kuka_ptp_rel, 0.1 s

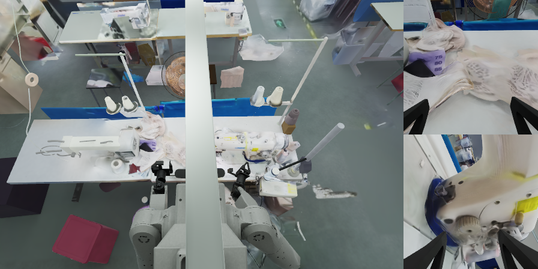R joints 26 -33 20 113 35 -42 -33, 436 -307 100, 93 -37 -5, -6 -27 96, 58. L joints -30 4 4 -125 4 25 -1, 456 255 135, 94 2 -34, 1 -100 -2, 89. Camera -117 -10 1471, 51 0 -86, -2 -100 -1

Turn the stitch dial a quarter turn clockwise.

R: PTP_REL {A1 -0.95, A2 -0.74, A3 0.78, A4 -1.88, A5 8.12, A6 -4.37, A7 4.76}
R: GRIP(59.5)
